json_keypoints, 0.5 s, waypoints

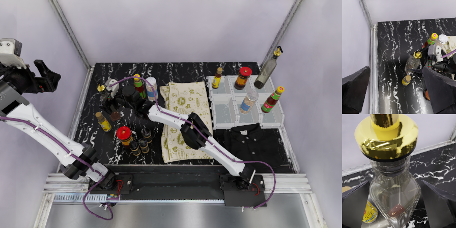R 366 351 166, 34 94 -8, 94 -34 -1, 84. L 249 439 475, 95 -9 -30, -9 -100 1, 86. Camera -189 13 951, 51 1 -86, 0 -100 -1
{"right": {"points": [324.9, 238.7, 175.3, 316.6, 368.9, 166.2, 414.4, 333.5, 165.4]}, "left": {"points": [134.9, 449.7, 510.7, 244.2, 386.0, 475.7, 253.9, 491.9, 474.8]}}

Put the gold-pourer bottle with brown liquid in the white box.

{"right": {"points": [323.4, 238.4, 175.6, 321.4, 367.2, 165.2, 410.9, 332.8, 164.7]}}
